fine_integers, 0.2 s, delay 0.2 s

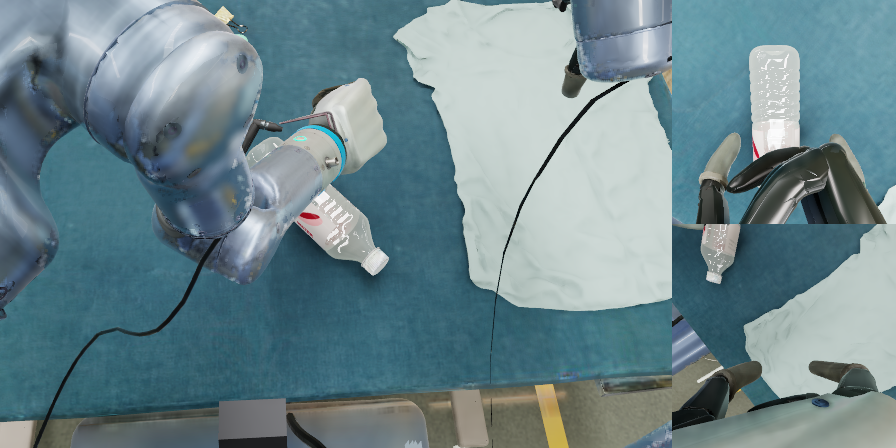R 429 -332 271, 0 12 -99, 85 -53 -6, 43, tips -4 94 123, -14 132 144, -27 84 109, -35 82 78, -49 87 64. L 436 -77 121, 11 9 -99, 64 -77 0, 79, tips 28 75 134, 42 142 145, 49 71 97, 49 79 70, 61 81 55. Camera -3 2 722, 49 -13 -86, -8 -99 11
42875,-33188,27071,-26608,-14705,-871,4333,-360,9371,12275,-1379,13237,14446,-2722,8398,10865,-3540,8246,7786,-4950,8653,6399,43574,-7669,12106,-29033,-10520,-2060,7901,2793,7537,13441,4167,14179,14530,4875,7066,9750,4941,7926,7008,6051,8147,5480

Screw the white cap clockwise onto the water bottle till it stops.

done
